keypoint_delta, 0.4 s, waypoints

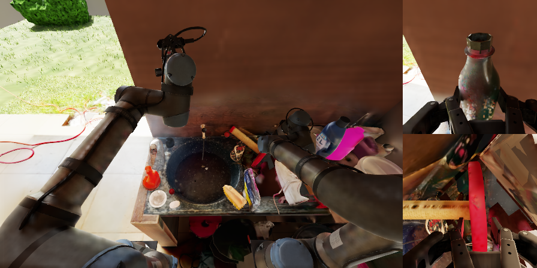R 387 781 576, -11 97 23, 75 23 -62, 46. L -124 333 644, -23 45 86, 97 0 26, 56. Camera 911, -1 75 66, 100 1 0

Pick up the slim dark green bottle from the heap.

R507420467485498493506500503 L500500500461500489538500510
